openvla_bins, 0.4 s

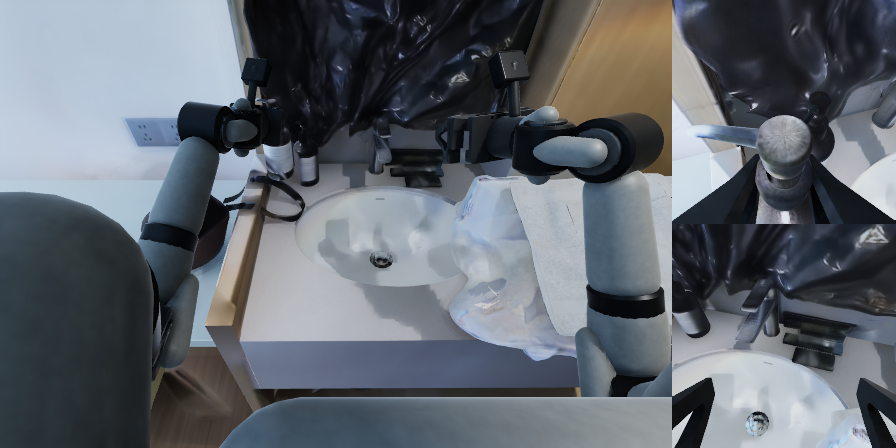R 215 -152 553, -25 -32 91, 96 -18 20, 90. L -126 -207 686, 24 -30 92, 96 19 -19, 29. Base. Camera 538, 0 -70 -71

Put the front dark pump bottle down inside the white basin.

128 128 128 128 128 128 253 127 124 125 128 127 128 0 128 128 128
